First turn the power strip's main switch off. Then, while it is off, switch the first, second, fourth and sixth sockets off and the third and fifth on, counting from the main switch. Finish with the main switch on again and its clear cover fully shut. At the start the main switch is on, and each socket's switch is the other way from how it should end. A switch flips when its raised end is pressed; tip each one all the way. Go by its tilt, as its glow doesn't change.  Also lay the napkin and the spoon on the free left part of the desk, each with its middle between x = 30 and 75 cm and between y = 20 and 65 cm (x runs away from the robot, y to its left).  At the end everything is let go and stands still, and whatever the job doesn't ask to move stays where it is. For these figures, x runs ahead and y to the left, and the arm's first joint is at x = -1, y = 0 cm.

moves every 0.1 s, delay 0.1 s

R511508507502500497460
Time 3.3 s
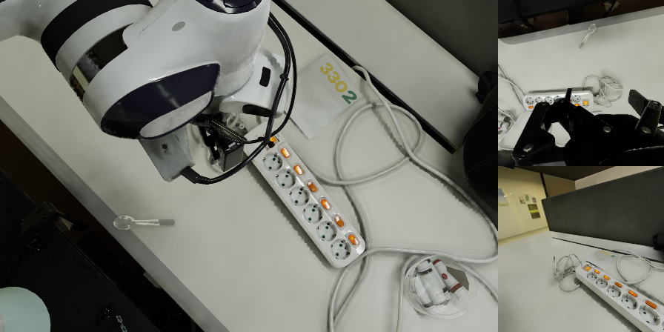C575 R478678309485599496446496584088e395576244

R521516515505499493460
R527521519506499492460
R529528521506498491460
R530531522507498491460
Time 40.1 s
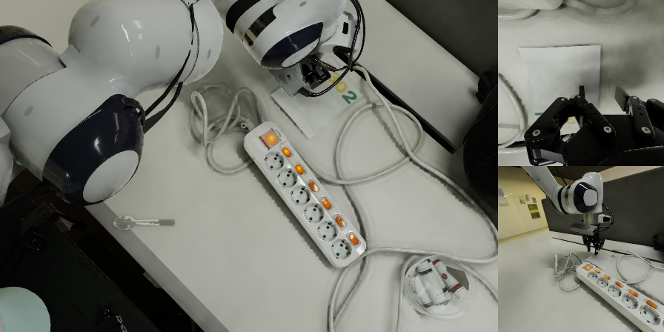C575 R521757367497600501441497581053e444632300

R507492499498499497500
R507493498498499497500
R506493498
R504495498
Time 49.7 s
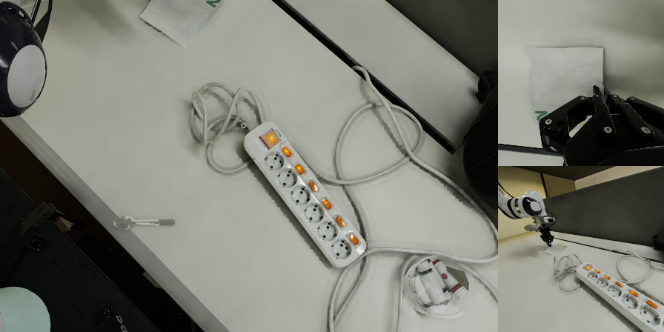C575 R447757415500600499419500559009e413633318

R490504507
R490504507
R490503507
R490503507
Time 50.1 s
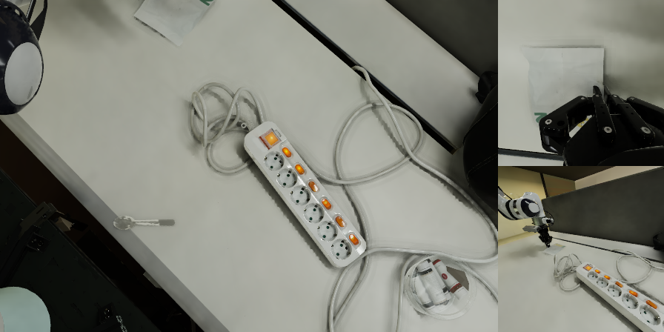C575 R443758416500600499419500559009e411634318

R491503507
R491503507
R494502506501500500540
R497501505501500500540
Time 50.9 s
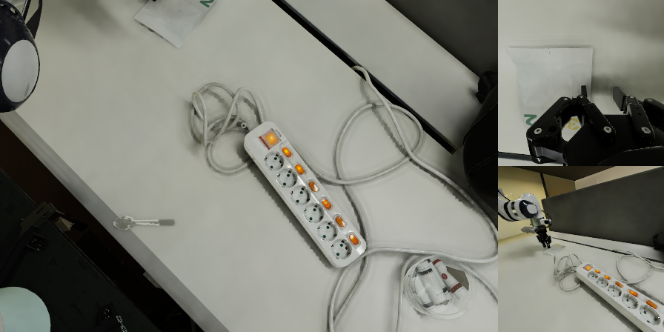C575 R440759418500600499420501559048e410635319

R499500502
hold
hold
hold
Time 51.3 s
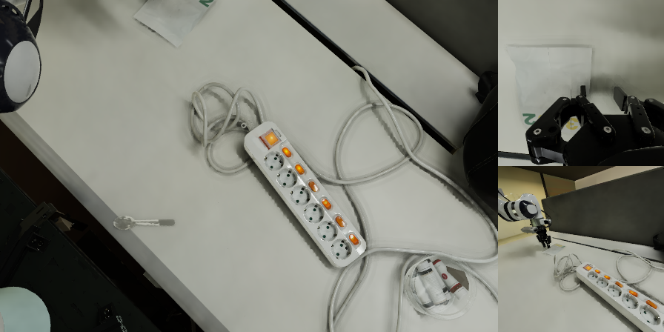C575 R440759419500600500420500560049e410636319

hold
hold
hold
hold
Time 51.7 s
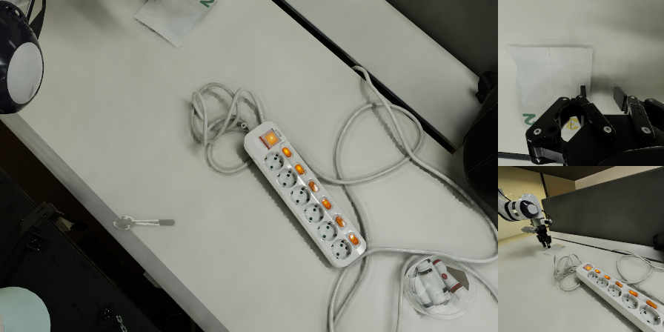C575 R440759418500600500420500560049e411636319

hold
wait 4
R499481496
R499462492
R495447475500502500487
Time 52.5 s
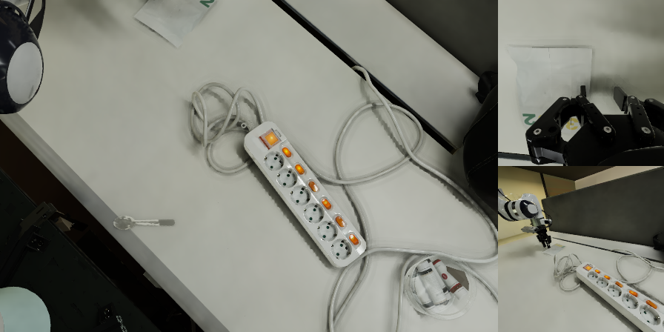C575 R440758419500600500420500560049e410634318

R491438457500504500487
R487447442499508500487
R486458434499511500500
R485469432500513500500
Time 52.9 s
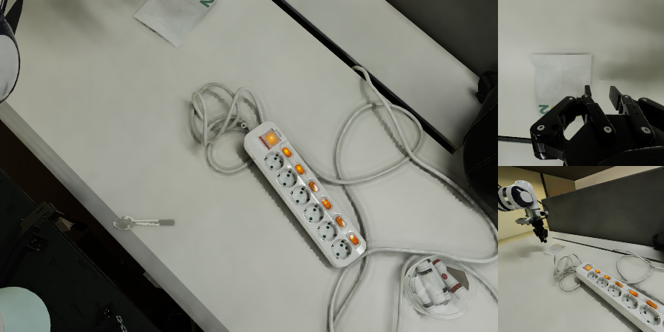C575 R439744413499600500422500563036e409622313

R489481446500511499500
R489486447501512499500
R490487447501514499500
R489486444501516499500
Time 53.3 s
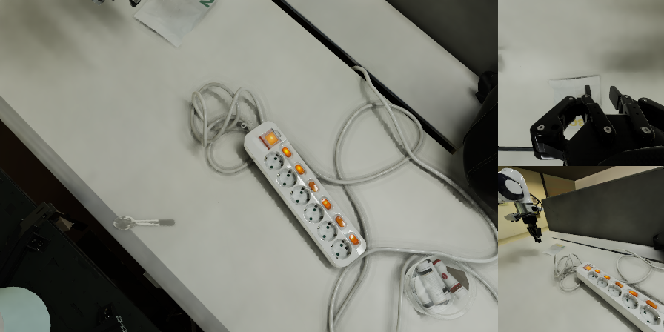C575 R436738400500600499429501571036e407608306

R491486454501513500500
R491484452502513500500
R491484450502514500500
R490485445503517500500
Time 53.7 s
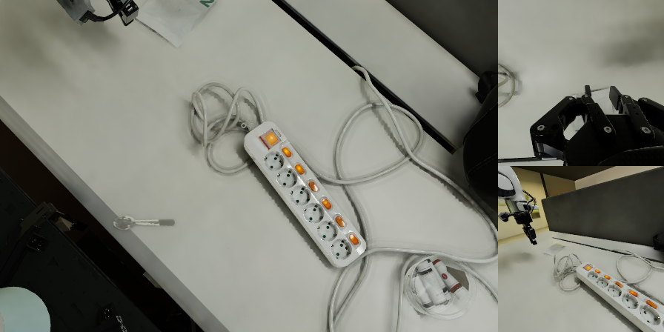C575 R434736388501600498438502578036e404601300

R491487454503514501500
R490487452503514501500
R490487449503515501500
R490487445503517501500
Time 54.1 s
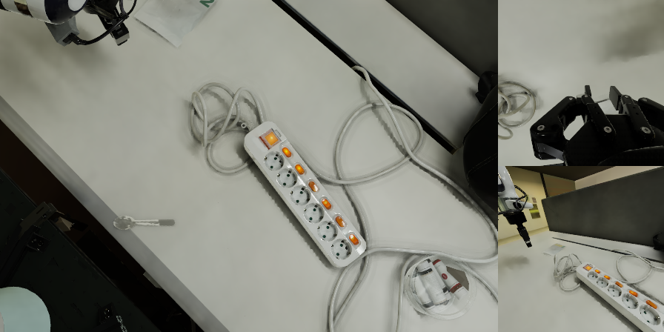C575 R432734377501600497448503585036e402594293

R491489454503514501500
R491489452503513502500
R493489450503513502500
R494490445503515501500
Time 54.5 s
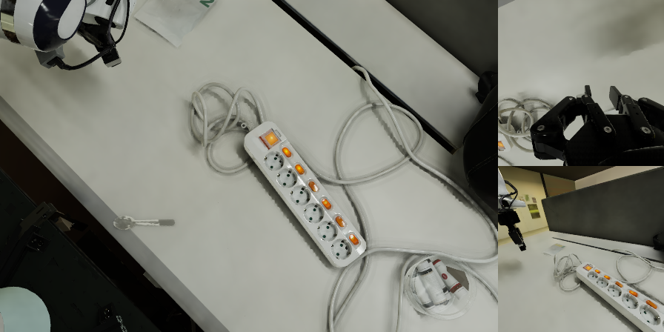C575 R430733365501600497458503591036e400589286

R494491455503512501500
R495492453503511501500
R497493451504511501500
R500494446504512501500
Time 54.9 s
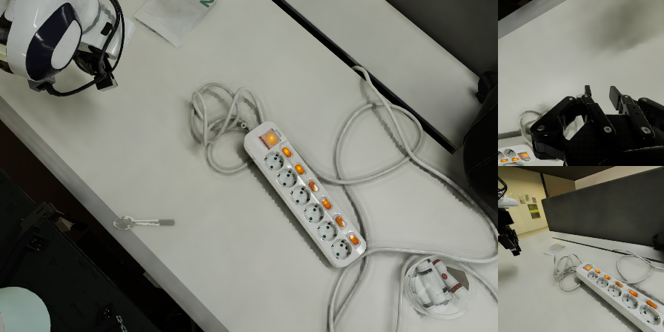C575 R430733354501600497467503594036e400585279

R500494455503509501500
R501494454503509501500
R503495453503509500500
R506497448504510500500
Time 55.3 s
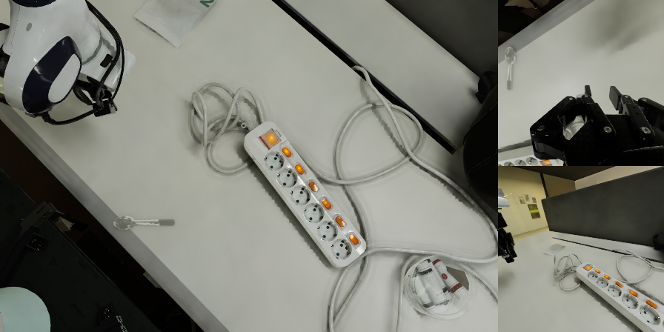C575 R431733342500600497475503597036e400582273

R505496456504508500500
R506497454504508500500
R507497452503508500500
R508498447503508500500
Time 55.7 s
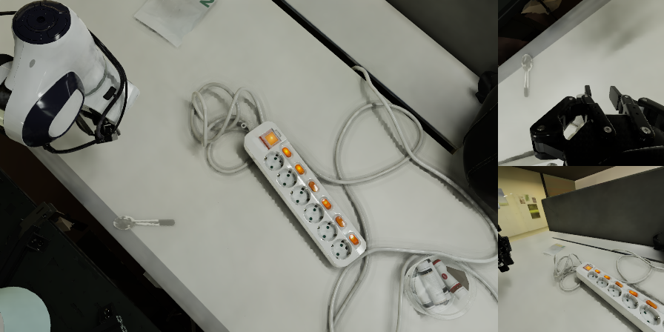C575 R433735331500600497481503598036e400580268

R506497457503507500500
R505498456504507500500
R505499456504507500500
R507502450504508500500
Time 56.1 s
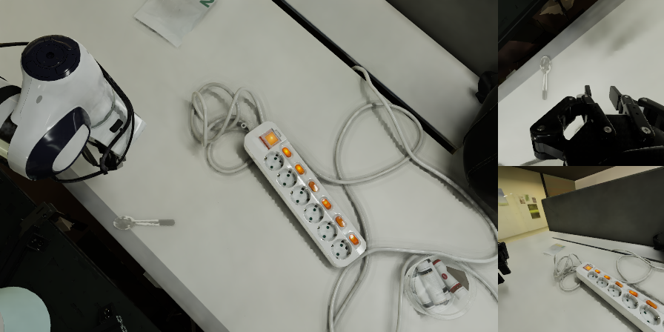C575 R436736320500600496487503599036e402579264

R505500459504506500500
R505502458504506500500
R506503458504505500500
R508506453504505500500
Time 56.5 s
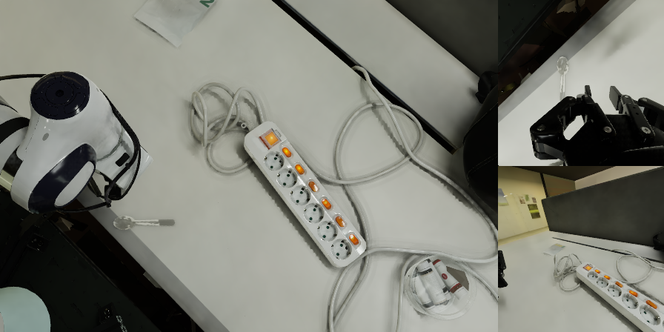C575 R439739309500600496494504600036e403579261

R505504461504504500500
R505512463504504500500
R504521466503504500500
R505528465503504499500e523514534
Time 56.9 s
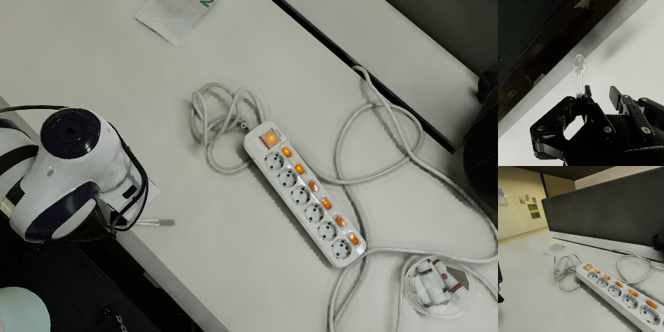C575 R442741299499600498498502600036e405579261

R505527469501503498500e524514532
R504532472499503498500e540520534
R504534478498502499500
R504531486
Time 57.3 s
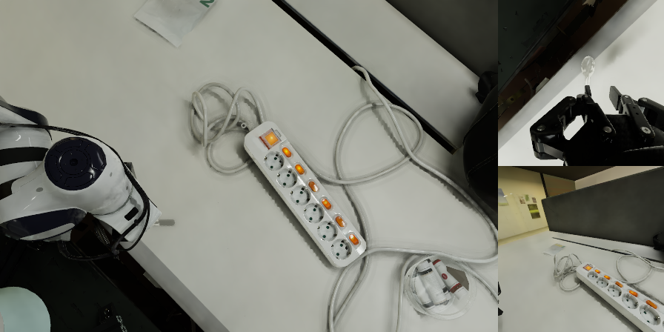C575 R442747294499600501499499600036e409582268

R504527490
R504522491
R504516491
R504512490499502498500
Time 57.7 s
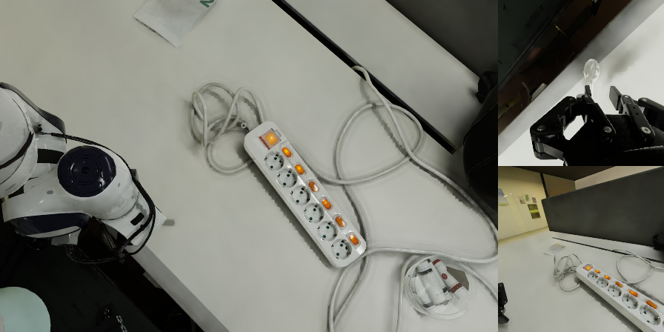C575 R441755294498600500500500600036e422588273

R505509489499501497500
R505508488499501497500
R505508487
R504507487
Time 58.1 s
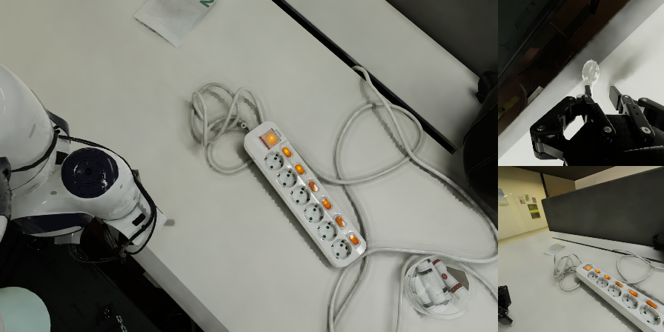C575 R441759294498600501501499600036e427592275

R504505487
R504502488e511505497
R504501487
R504502487
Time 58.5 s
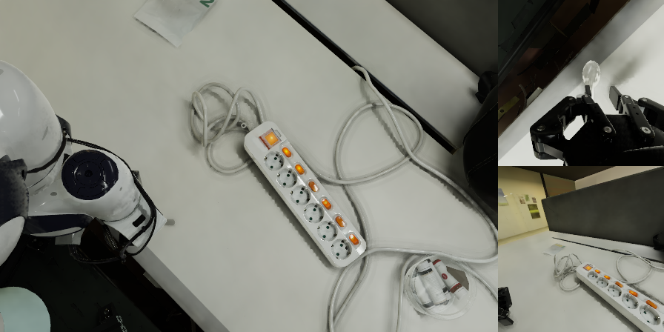C575 R441760294498600501501499600036e429593275

R504502487
R504502486
R503502487
R502502489
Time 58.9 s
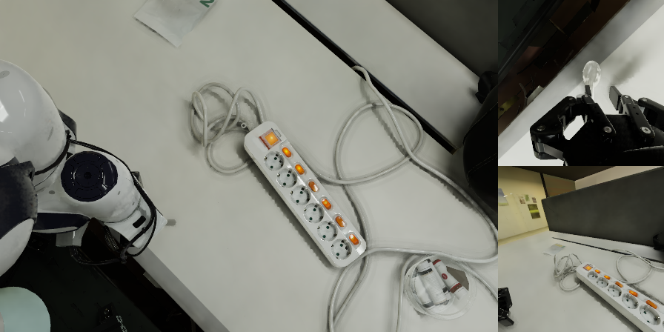C575 R442760293499600501501499600036e431594275

R501501493
R501499498
R500500500
hold
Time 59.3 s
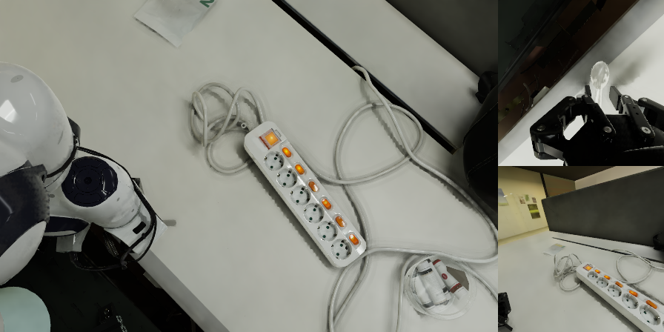C575 R442761291500600499501501600036e433595275

hold
hold
hold
hold
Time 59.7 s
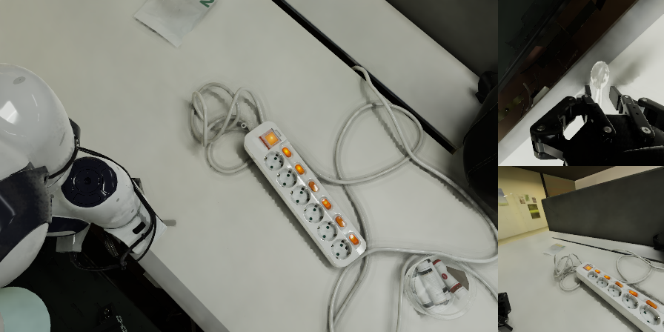C575 R442761291500600500501500600036e433595275

R500499500500500500493
R500499500500500500493
R501499500500500500487
R501496501500499501493
R501496501500500501488
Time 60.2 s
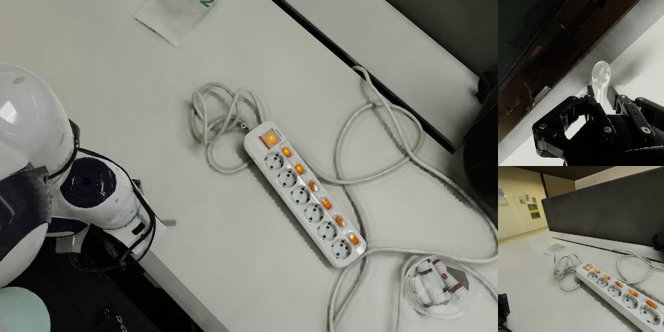C575 R442761291500600499501501600026e433595275

R500500500500500500494
R500500500500500500494
R494500500
R494500500
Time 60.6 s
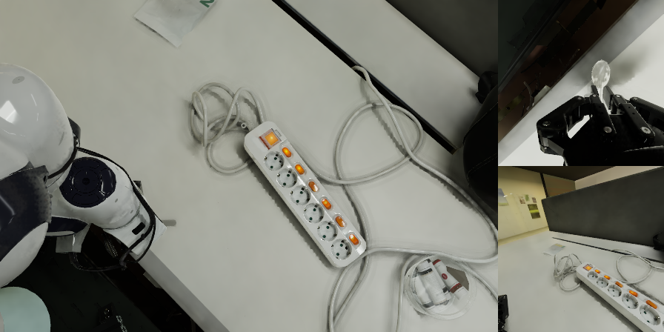C575 R443761291501600499501501600016e433595275

R494500500500500500484
R494500500500500501484
R495500500500500501485
R495500501500500501491
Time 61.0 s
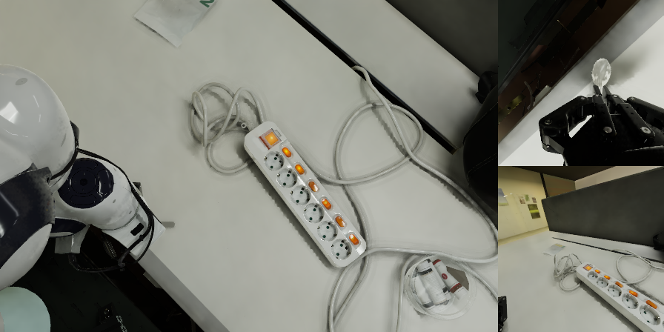C575 R443761290501600499501501600009e433595275

R495500501500500501492
R495500502500500501492
R495500502
R495500502
R495500502
R495500502
R495491503
R496481504500500502492
R495465510
R496450516
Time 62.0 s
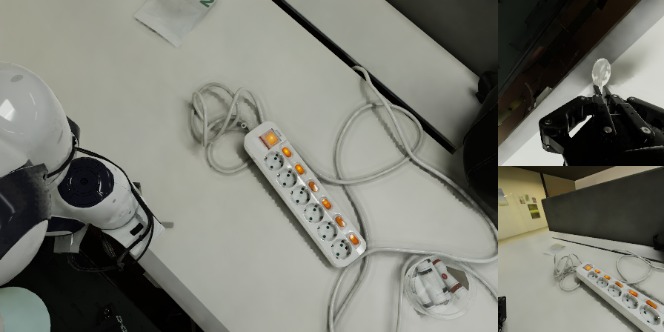C575 R442761290500600498502502600009e430594276

R498451519e409455480
R495456521504500499492e428463475
R488465515504500500492
R487477505503500501492
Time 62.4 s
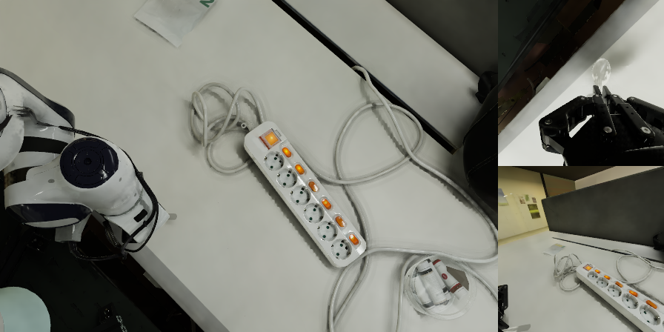C575 R444753294500600497501503600009e413587278

R492486497
R495490497
R496491499
R496490502
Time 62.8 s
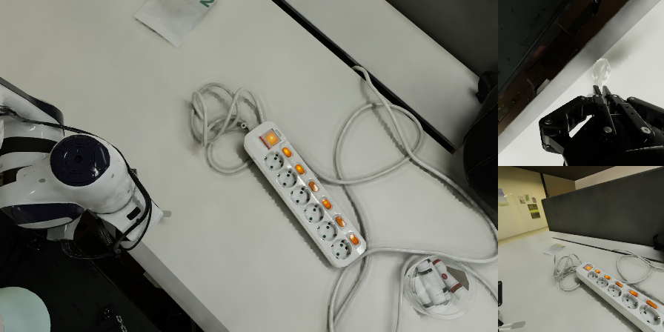C575 R442751293500600497501503600009e409585275

R496490504
R497491504
R498494503
R500497502
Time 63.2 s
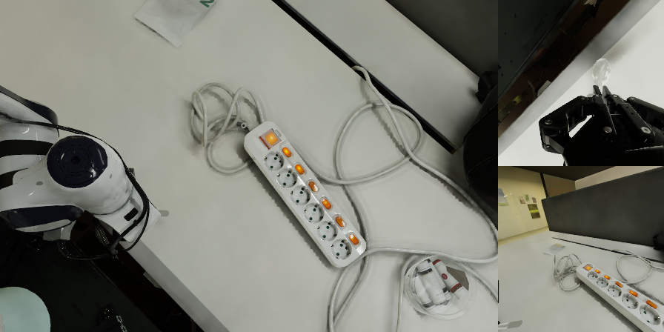C575 R441748294499600499501501600009e407583272

hold
R502503500
R502503500
R502503500
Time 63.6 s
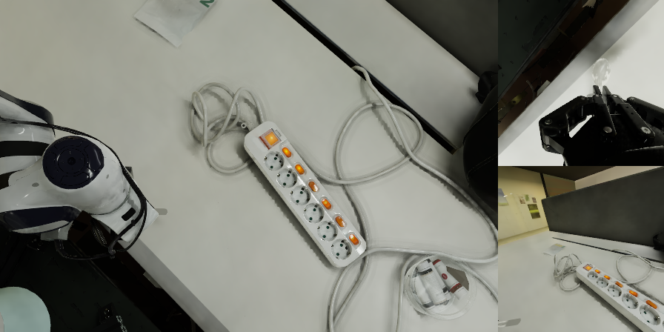C575 R441747294499600500501500600009e406582270

R502503500
R502503500
R501503500
R501503500
R502503500
R502503500
R502503501
R502502502
R502501502
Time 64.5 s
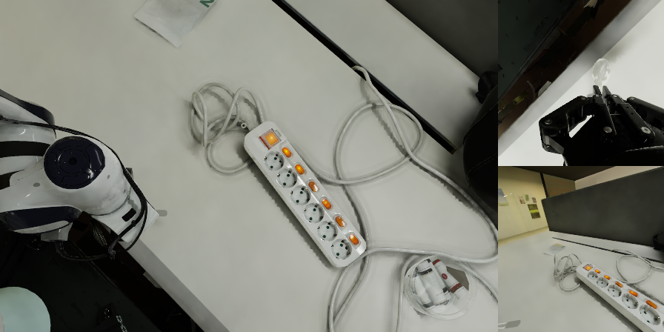C575 R441748294499600499501501600009e407583271

R502500501
hold
hold
hold
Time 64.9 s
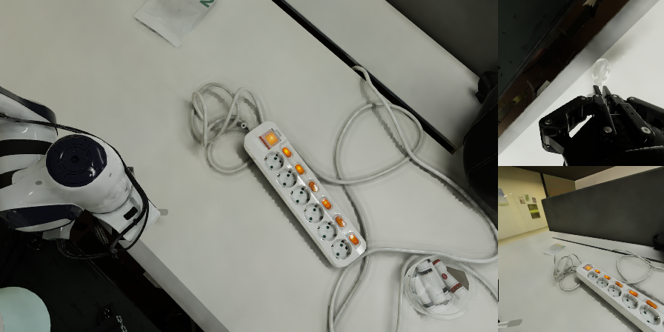C575 R441748294499600499501501600009e407583272

hold
R492499512
R484499525
R476499537
R471500544
R470501544
R473502543
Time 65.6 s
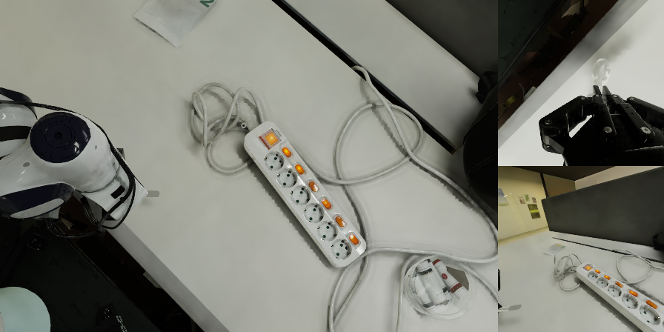C575 R436748305500600500501500600009e403583274

R481502531
R483503531
R483503533
R481502538
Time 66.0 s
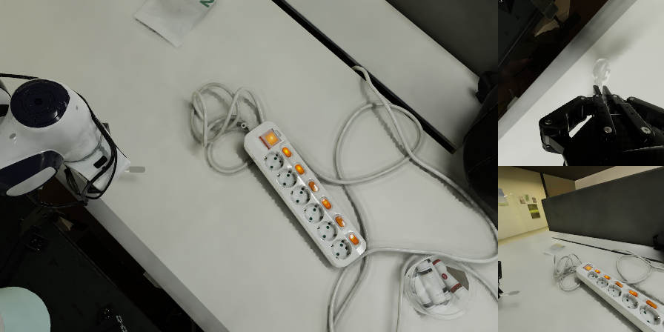C575 R429748316500600501501499600009e399584277

R484502531
R484502533
R484503534
R482502540
